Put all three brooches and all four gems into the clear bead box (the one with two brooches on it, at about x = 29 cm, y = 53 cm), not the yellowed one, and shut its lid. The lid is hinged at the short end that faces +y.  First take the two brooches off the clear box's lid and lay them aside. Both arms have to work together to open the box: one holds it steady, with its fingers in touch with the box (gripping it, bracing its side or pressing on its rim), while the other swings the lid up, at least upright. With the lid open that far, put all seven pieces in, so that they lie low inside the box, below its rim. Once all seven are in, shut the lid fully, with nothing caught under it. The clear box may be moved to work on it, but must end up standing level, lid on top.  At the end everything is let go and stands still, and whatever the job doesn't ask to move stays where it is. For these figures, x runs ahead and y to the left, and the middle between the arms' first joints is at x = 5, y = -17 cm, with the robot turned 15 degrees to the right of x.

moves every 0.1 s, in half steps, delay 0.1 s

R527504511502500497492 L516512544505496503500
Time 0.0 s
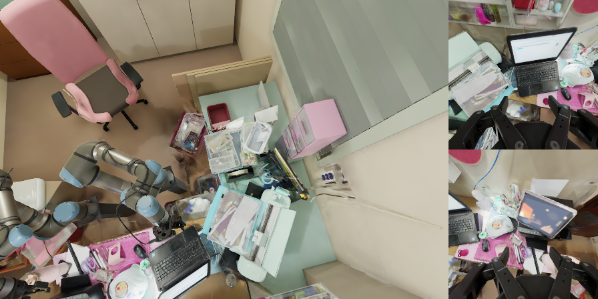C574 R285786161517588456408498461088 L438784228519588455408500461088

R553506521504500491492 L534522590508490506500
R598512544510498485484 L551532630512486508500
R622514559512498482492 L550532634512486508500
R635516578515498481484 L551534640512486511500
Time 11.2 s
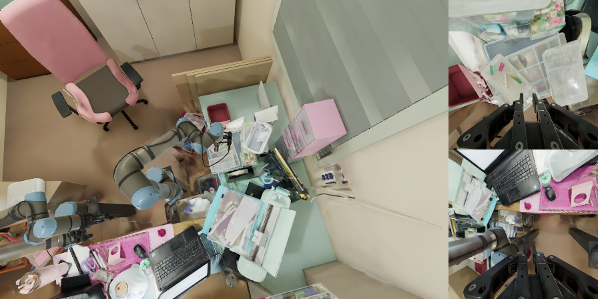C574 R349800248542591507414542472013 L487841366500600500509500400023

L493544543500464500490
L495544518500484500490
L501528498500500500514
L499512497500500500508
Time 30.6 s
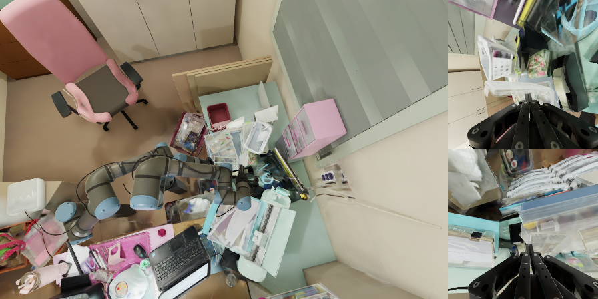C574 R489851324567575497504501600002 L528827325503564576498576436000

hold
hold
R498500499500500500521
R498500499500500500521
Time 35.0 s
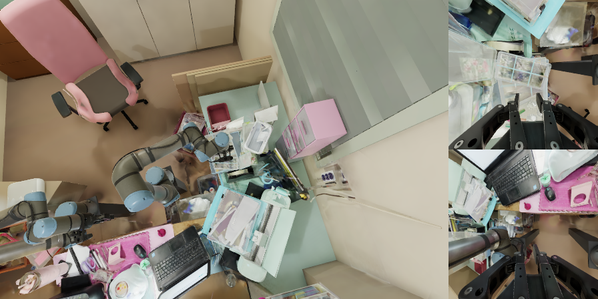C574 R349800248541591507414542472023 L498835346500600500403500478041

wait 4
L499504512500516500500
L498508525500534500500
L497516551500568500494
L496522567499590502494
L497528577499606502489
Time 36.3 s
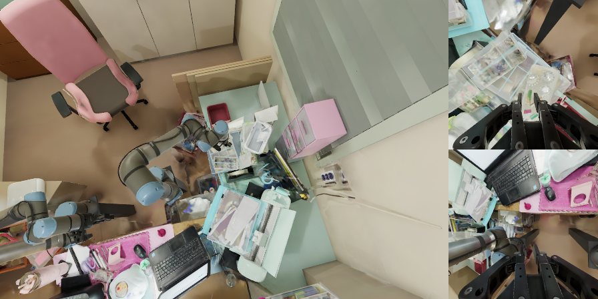C574 R349800248541591507414542472023 L497841365500600500424500565029

L499504512500512500500
hold
hold
hold
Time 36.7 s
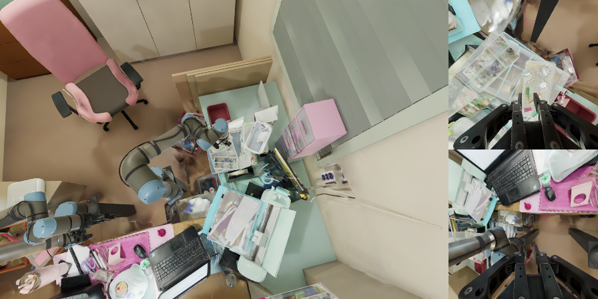C574 R349800248541591507414542472023 L497842367500600500427500568029

hold
L498516499500502500500
L498530499500506500500
L498540499
L498536499
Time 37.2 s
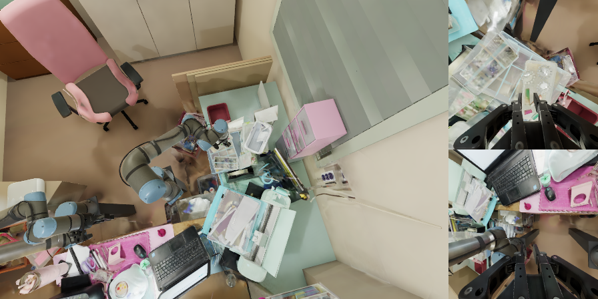C574 R349800248541591507414542472023 L497846367500600500429500570029

L498526499
L498518499
L500510500500500500471
L500506500500500500471
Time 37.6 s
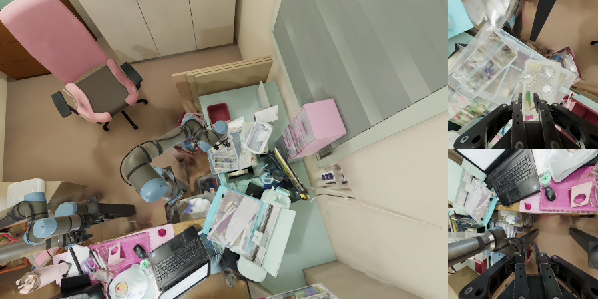C574 R349800248541591507414542472023 L497849367500600500429500570028

L498502499500500500473
L498502499500500500488
L498502499500500500492
L498502499499500502492
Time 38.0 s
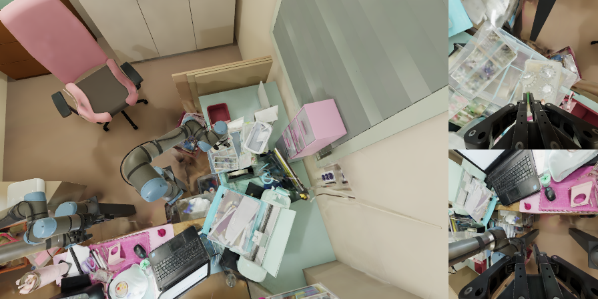C574 R349800248541591507414542472023 L497849367500600500429500570008

L498502499499500502492
L501476496
L502452494500502500492
L522446452502530494492
L538462410502558489492
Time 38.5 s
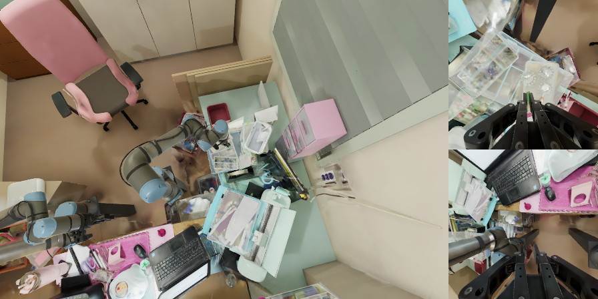C574 R349800248541591507414542472023 L498843365500600500432500573008

L553482374503580488492
L555492371503582488492
L556500369505582489492
L555504371506582487492
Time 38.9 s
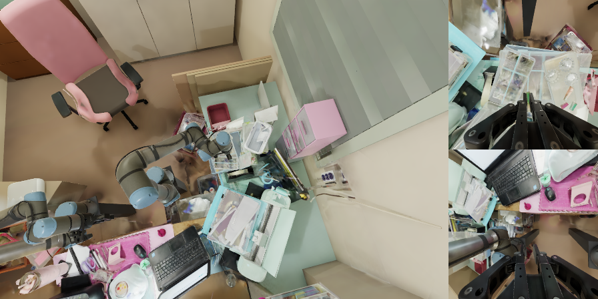C574 R349800248541591507414542472023 L508841341508600500477502597008

L537534412506556492492
L521564451503532495492
L504572486501508498492
L503558492
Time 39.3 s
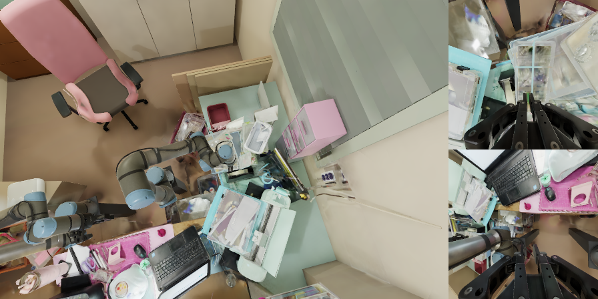C574 R349800248541591507414542472023 L513848330512599500503500600008

L499530497500500500514
L501514498499500502508
L500500500500500500508
hold
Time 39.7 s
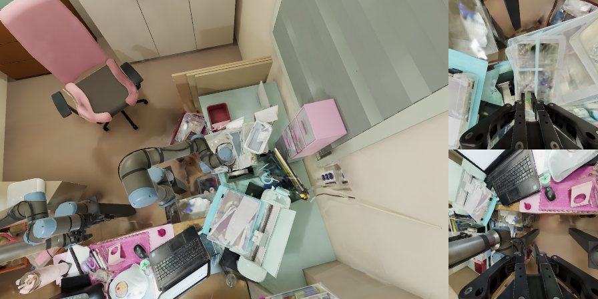C574 R349800248542591507414542472023 L513854329512599499503500600016

hold
hold
hold
L500476500
L500454500
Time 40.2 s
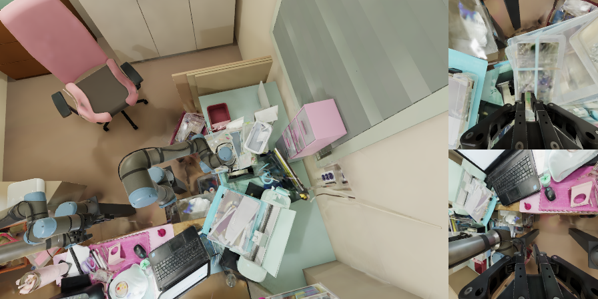C574 R349800248542591507414542472023 L513853329512599499503500600016

L494430520501498503500
L487426542500496507500
L472450585499494512500
L464478608500492514500
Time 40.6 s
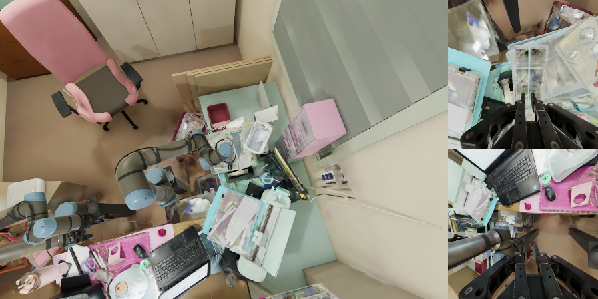C574 R349800248542591507414542472023 L510841336508600499501500600016

L458500628500490514505
L459500626501490513505
L459504626500492507507
L460504625501492503500
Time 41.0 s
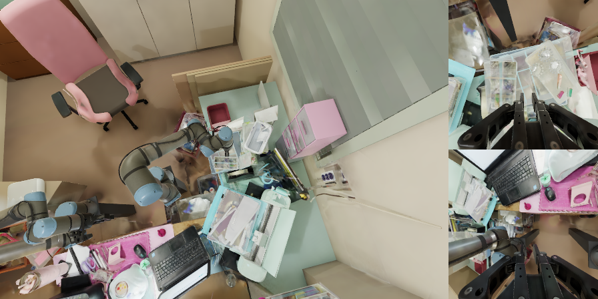C574 R349800248542591507414542472023 L502841359500600500495500600021

L467504603500492500500
L475502582500494500500
L487500542
L495500518
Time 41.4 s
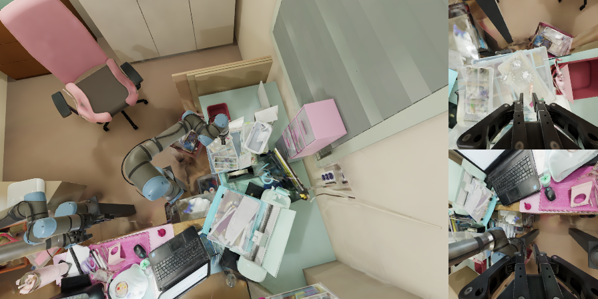C574 R349800248542591507414542472023 L497842375500600500492500600023

hold
hold
L502514501500506500500
L499530502500512500500
L499540502500510500500
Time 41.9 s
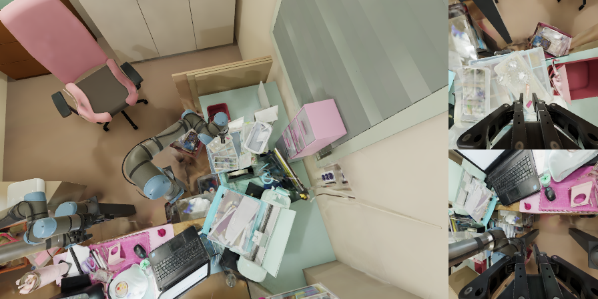C574 R349800248542591507414542472023 L497844375500600500495500600023

L497538501
L500528500
L498518499
L500508500500500500477
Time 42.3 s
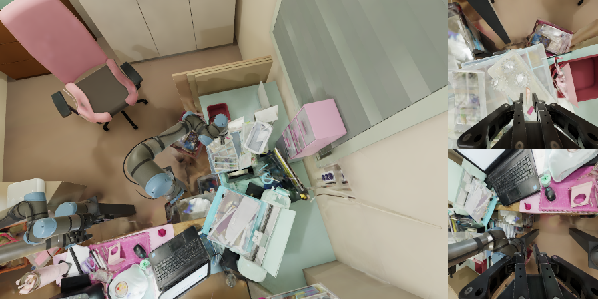C574 R349800248542591507414542472023 L497848375500600500497500600023

L498506499500500500477
L498504499500500500478
L498504499499500502493
L498504499499500502495
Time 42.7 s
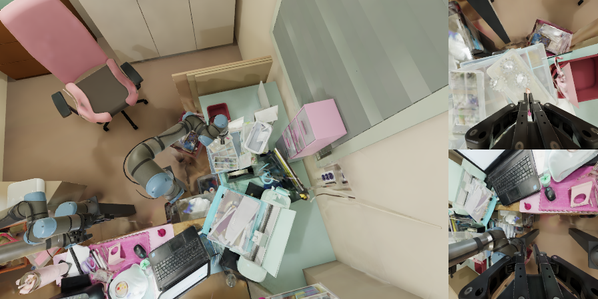C574 R349800248542591507414542472023 L497849375501600500497500600005

L498502499499500502495
L498502499500500500495
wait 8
L501478496
L503452492
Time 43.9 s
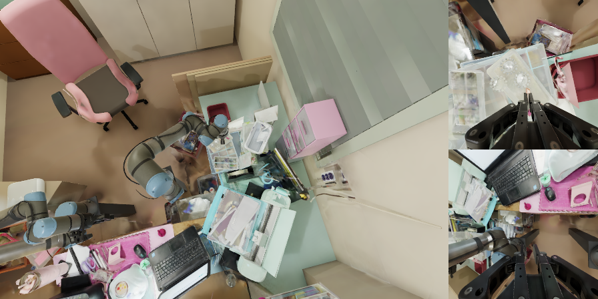C574 R349800248542591507414542472023 L497849375500600500497500600005

L526446450501502496495
L547462411501504491495
L563486376501506488495
L564496375499506487495
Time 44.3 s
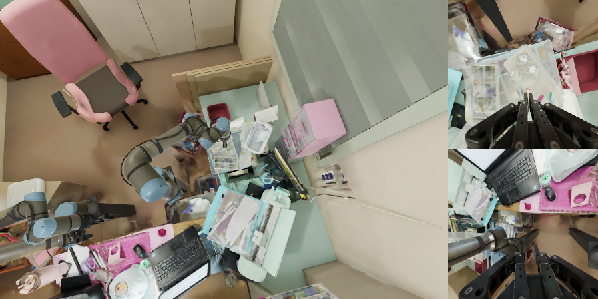C574 R349800248542591507414542472023 L503841365503600500498500600005

L565502370499508487495
L565502373501508488495
L545534410500504493495
L525564447
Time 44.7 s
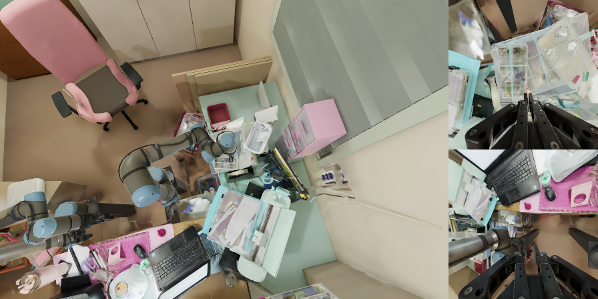C574 R349800248542591507414542472023 L516842340512599500503500600005

L506574484
L503560492
L500534500500502500514
L498516499500502500508
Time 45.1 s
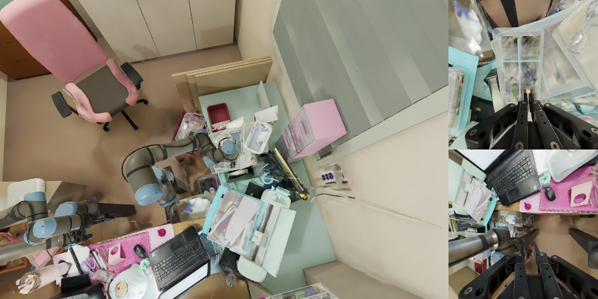C574 R349800248542591507414542472023 L517853338512599499503500600005

L498502499500500500508
hold
hold
hold
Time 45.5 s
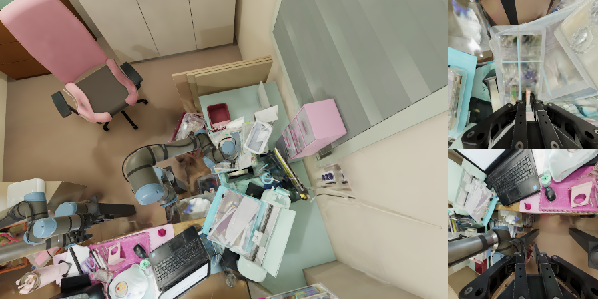C574 R349800248542591507414542472023 L517854338512599499503500600013

hold
L500478500
L500456500
L488432514501498503500
L477426528499494504500
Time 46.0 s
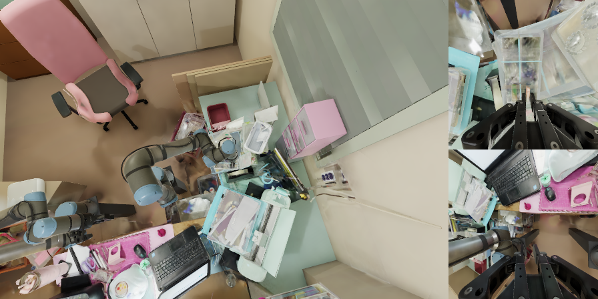C574 R349800248542591507414542472023 L516848338511599499503500600013

L449448562501486510510
L430476583500480514510
L416498598499478516517
L415500595498478513508
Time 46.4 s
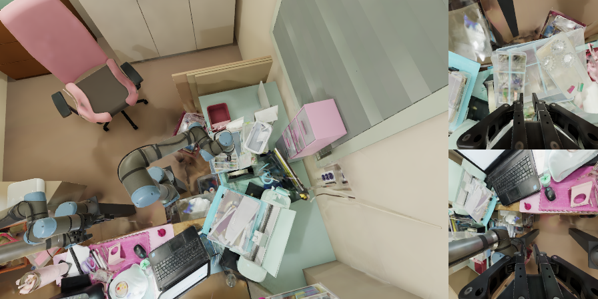C574 R349800248542591507414542472023 L505841351503600500492500600024

L418500594500478507514
L416504593501478503507
L432502577500482500510
L446502560500486500500
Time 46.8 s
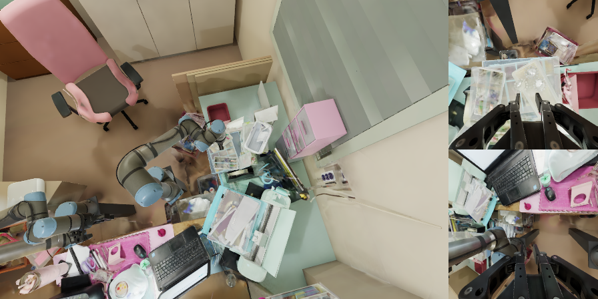C574 R349800248542591507414542472023 L490842368500600500479500598038

L473500530500492500500
L487502513
hold
hold
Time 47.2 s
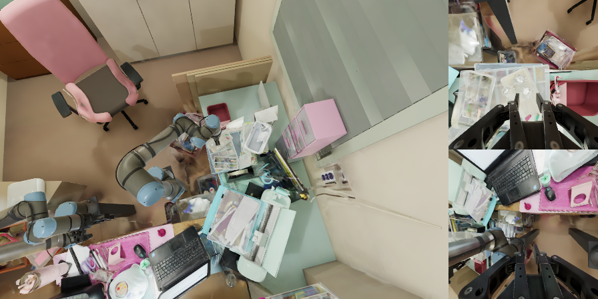C574 R349800248542591507414542472023 L486842371500600500476500597041

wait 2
L503514499500508500500
L506530499500516500500
L506540499499514502500
L503538499499506502500
L500526500
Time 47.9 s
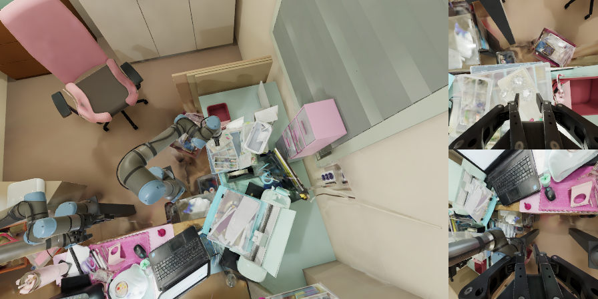C574 R349800248542591507414542472023 L487847372500600500482500598041

L498516499
L500508500500500500469
L500506500500500500469
L500504500500500500470
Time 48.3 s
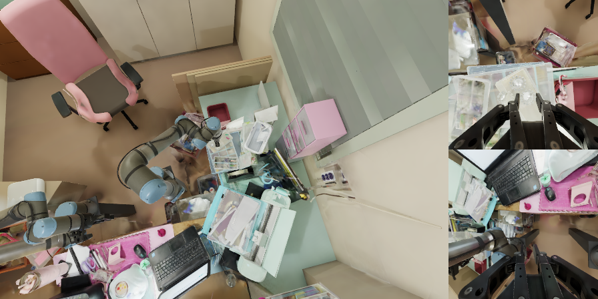C574 R349800248542591507414542472023 L487849372500600500482500598025

L501502498500500500485
L501502498500500500488
L498502499500500500488
L499480497500500500488
L499456494500498500490
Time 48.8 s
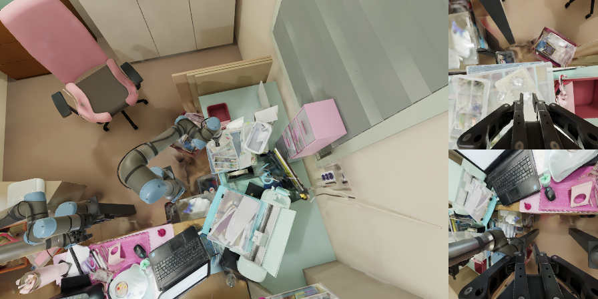C574 R349800248542591507414542472023 L487849371500600500482500598022

L506448458500462500490
L511458423500428500490
L514478392500400500490
L512490388500396500490
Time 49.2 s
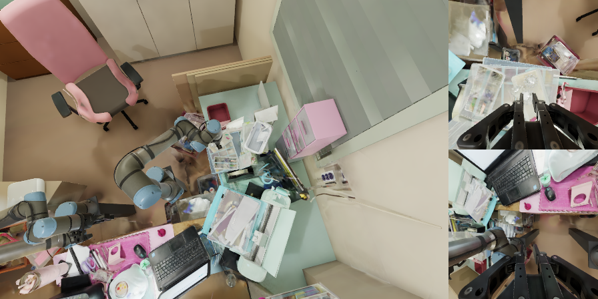C574 R349800248542591507414542472023 L488842362500600500455500589022

L513500384500394500490
L513500384500392500490
L513506386500396500490
L511512390500398500490
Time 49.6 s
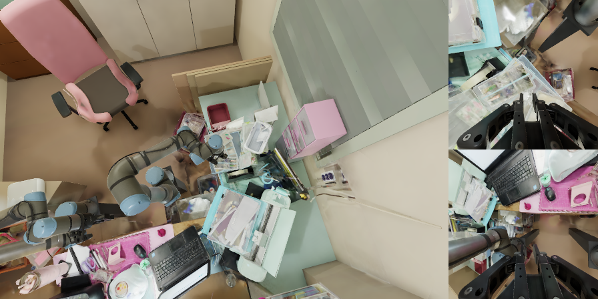C574 R349800248542591507414542472023 L491841339500600500406500533022

L507540428500434500490
L504562464500466500490
L502566494
L501554498
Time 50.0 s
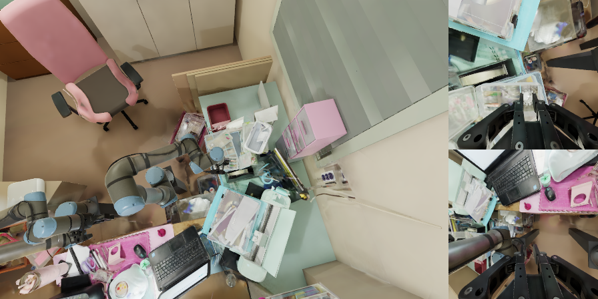C574 R349800248542591507414542472023 L492850329500600500400500503022

L500528500500502500514
L500514500500502500508
L500500500500500500508
hold
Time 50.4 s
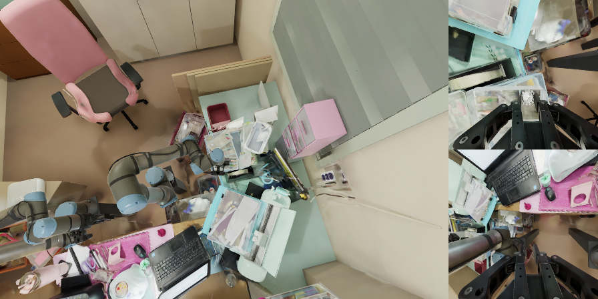C574 R349800248542591507414542472023 L492854329500600500400500504031

hold
hold
hold
L500476500
L500450500
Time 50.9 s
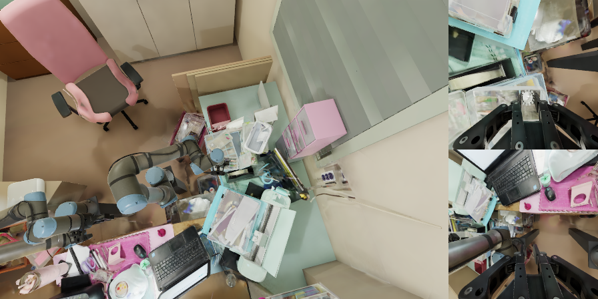C574 R349800248542591507414542472023 L491854329500600500400500503030

L494428523500490500500
L487424544500478500500
L471452587501458498506
L462478612501444498506
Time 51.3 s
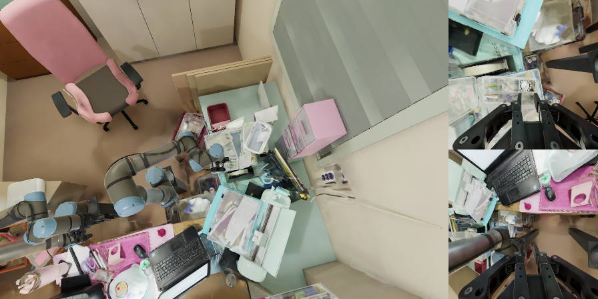C574 R349800248542591507414542472023 L489841336500600500400500491031

L454502630500436500509
L456502627500436500500
L465504604500448500505
L472502582502458501500
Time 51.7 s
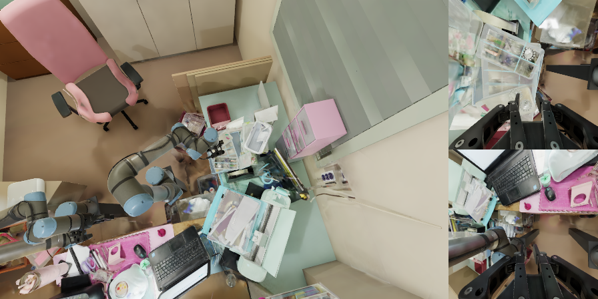C574 R349800248542591507414542472023 L481841359500600500412500453039

L486502543500480500500
L494500520500492500500
hold
hold
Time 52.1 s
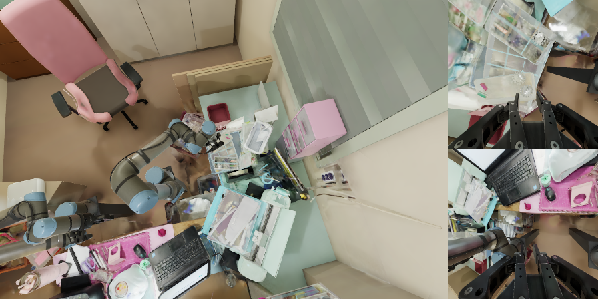C574 R349800248541591507414542472023 L479842364500600500416500446041

hold
L500516500500484500500
L501530498500468500500
L501540498500472500500
L501536498500488500500
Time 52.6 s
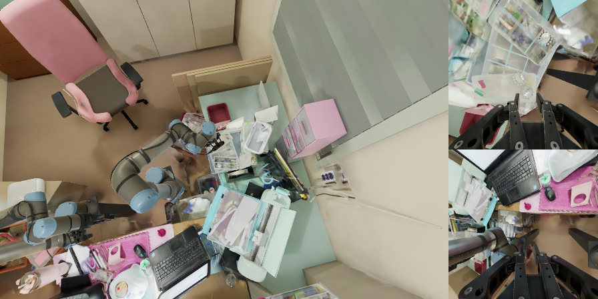C574 R349800248541591507414542472023 L480846364500600500424500434041

L500526500
L500518500
L500508500499500502469
L498506499499500502469
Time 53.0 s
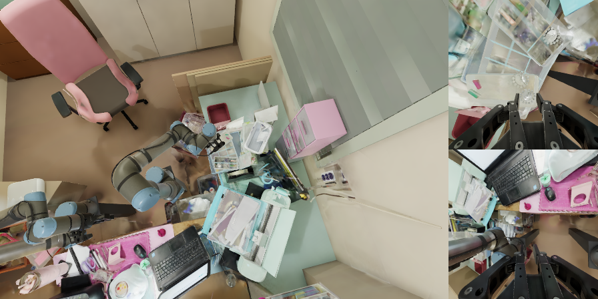C574 R349800248541591507414542472023 L480849364500600500425500434041

L498502499500500500470
L500500500500500500485
L500500500500500500488
L500500500500500500488
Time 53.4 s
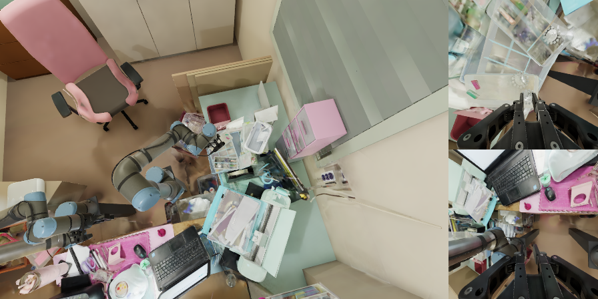C574 R349800248541591507414542472023 L479849364500600500425500434022

L500500500500500500488
hold
hold
hold
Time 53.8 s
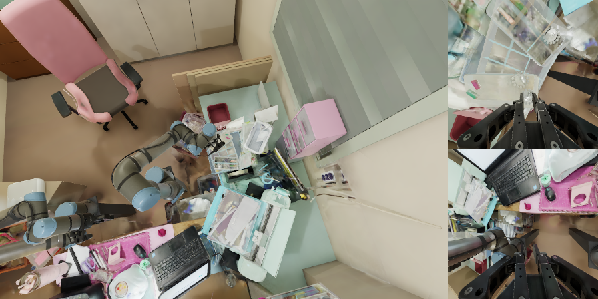C574 R349800248541591507414542472023 L479849364500600500425500434022

L502474497500502500490
L503450495500506500490
L525446452501542498490
L545464410501578498490
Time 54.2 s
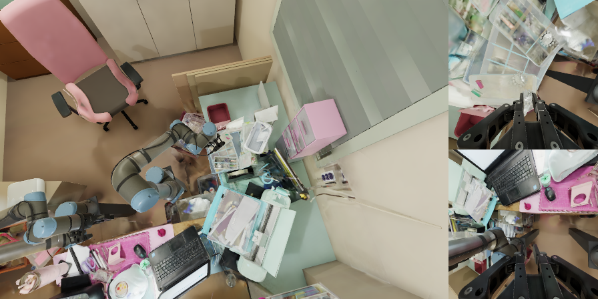C574 R349800248541591507414542472023 L480843362500600500420500439022

L563486376501604498490
L563498376500606500490
L543534413500574500490
L525564452500542500490
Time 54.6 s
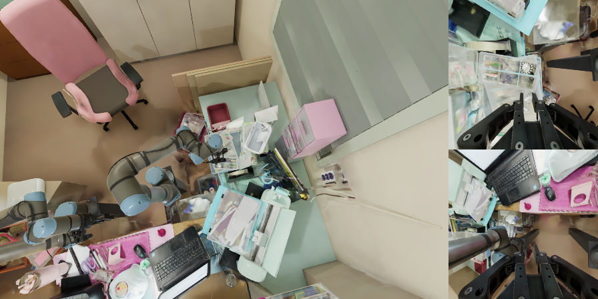C574 R349800248541591507414542472023 L491843341500600500400500499022

L504572486500510500490
L503560492
L498532499500500500514
L500516500500500500509
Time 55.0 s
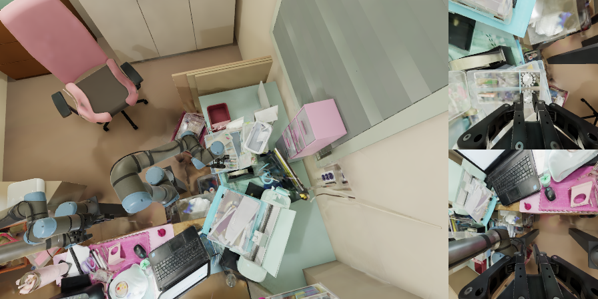C574 R349800248541591507414542472023 L492853339500600500400500503022

L500502500500500500509
hold
hold
hold
